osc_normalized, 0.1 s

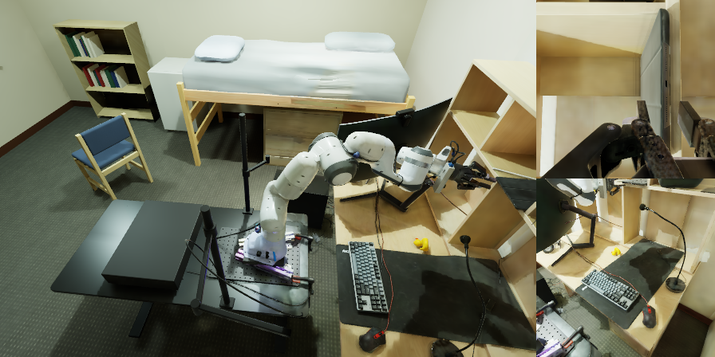R 844 90 507, 89 -46 0, 0 0 -100, 32. Camera 50 -756 1233, -7 73 -68, 99 10 0

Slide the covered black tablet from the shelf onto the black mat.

[0.010, -0.006, -0.011, 0.000, 0.000, 0.000, 0.27]
